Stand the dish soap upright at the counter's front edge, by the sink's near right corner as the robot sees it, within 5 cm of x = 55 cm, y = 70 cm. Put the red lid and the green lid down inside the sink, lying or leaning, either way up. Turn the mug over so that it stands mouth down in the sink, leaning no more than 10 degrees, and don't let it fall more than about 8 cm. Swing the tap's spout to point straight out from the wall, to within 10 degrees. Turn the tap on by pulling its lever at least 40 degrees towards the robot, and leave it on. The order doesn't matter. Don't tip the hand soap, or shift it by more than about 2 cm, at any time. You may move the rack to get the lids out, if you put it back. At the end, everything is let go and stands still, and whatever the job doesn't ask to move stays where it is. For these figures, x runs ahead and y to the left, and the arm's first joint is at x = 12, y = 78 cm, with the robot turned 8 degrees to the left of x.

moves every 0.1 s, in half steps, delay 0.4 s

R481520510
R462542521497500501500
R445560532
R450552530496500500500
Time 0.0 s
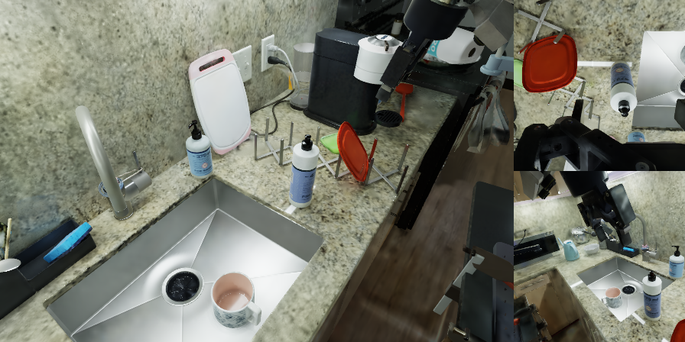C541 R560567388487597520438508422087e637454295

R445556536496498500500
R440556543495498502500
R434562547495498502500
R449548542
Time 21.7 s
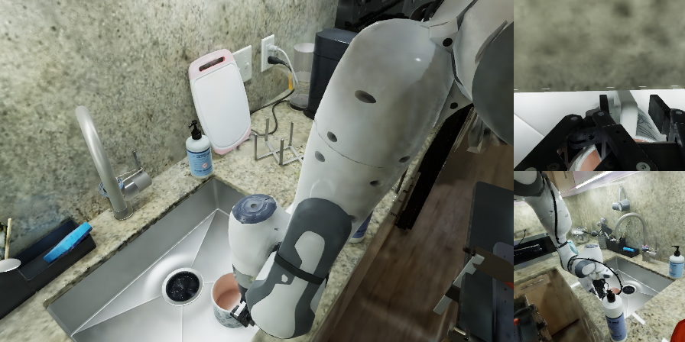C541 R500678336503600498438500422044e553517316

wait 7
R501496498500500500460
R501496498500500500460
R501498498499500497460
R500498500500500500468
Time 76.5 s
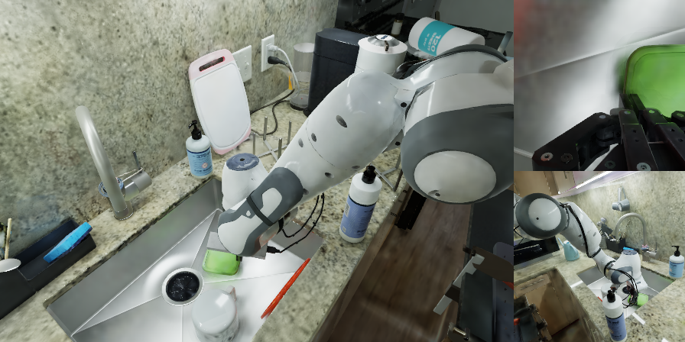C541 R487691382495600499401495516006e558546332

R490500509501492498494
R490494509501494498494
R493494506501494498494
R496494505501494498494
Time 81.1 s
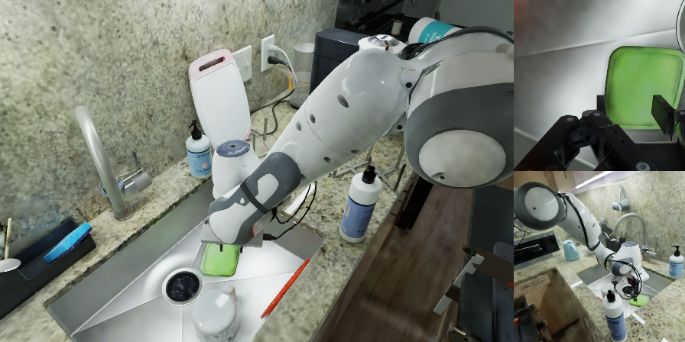C541 R482679382495600500400495502050e557538332

R496446462506444507500
R490448464505442509500
R489450468505442510500
R488448471506442511500
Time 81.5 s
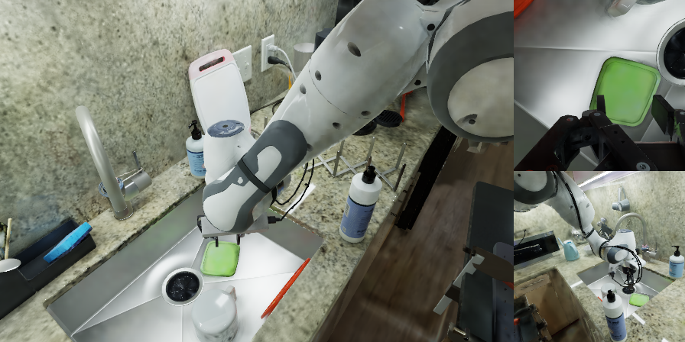C541 R481666376496600499402496480050e557523330

R485448473506442511500
R485448473506444511500
R483448472506444511500
R483450472508444514500
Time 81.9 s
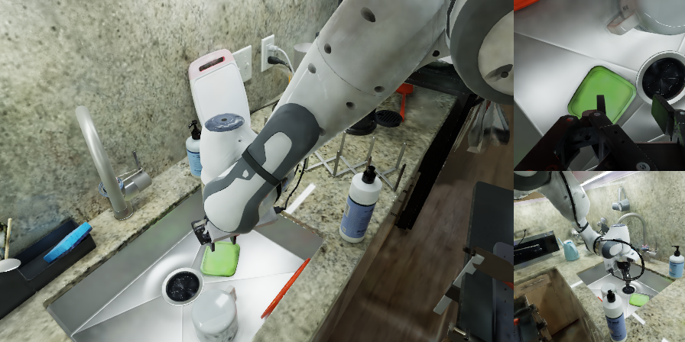C541 R478658369492600499412493453050e558515330

R480450473509444514500
R482452476511444515500
R480454475511446517500
R479454477511446517500
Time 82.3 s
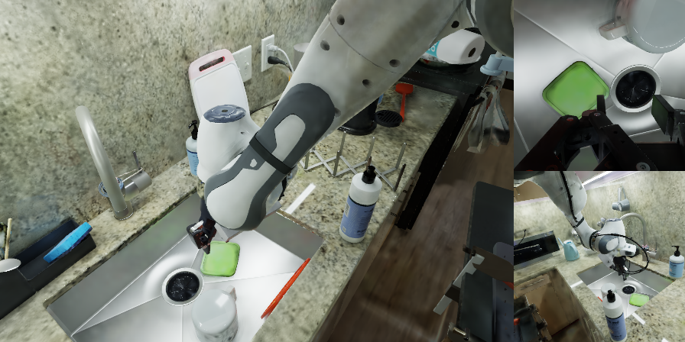C541 R475651363488599497429489430050e561509331

R478456479512446520500
R478456480514448520500
R478458480513448522500
R476458478513448522500
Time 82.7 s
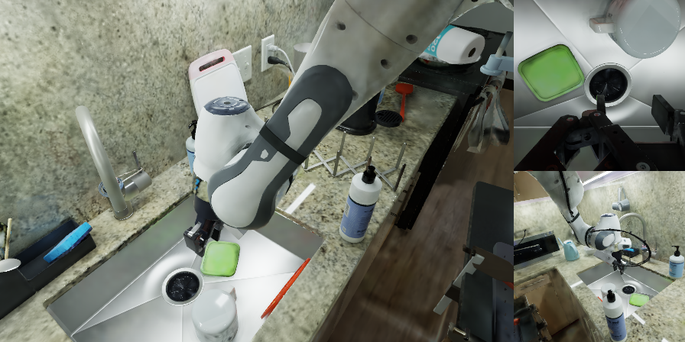C541 R472644358482598496452488413050e564504332

R476458480513448522500
R475458482513450522500
R473458481514450525500
R473458481515450523500
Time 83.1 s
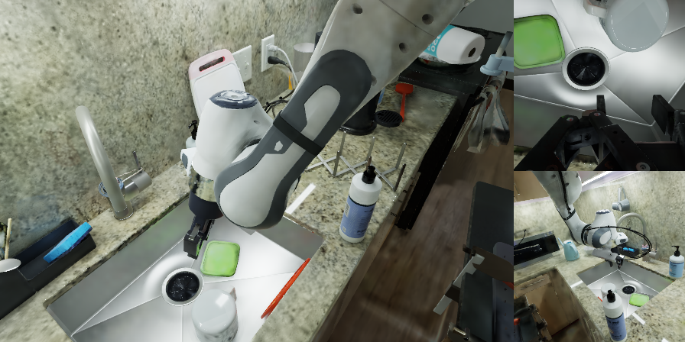C541 R468638353474596494478489403050e567501335

R472460483517450524500
R472460485519452523500
R472462485522454521500
R470464484526456521500
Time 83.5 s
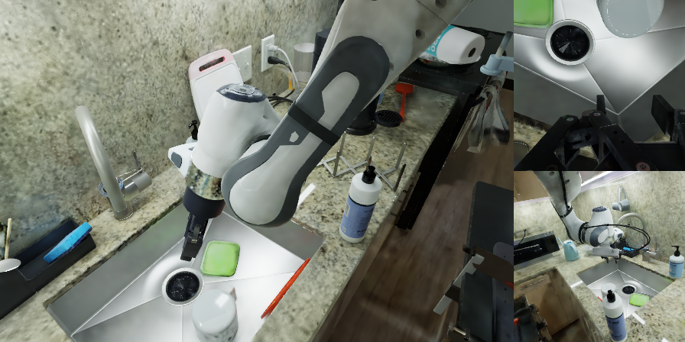C541 R464632348466594491506493400050e571499339

R470464484529458520500
R469464486531460519500
R469464486534462518500
R468466489538464517500
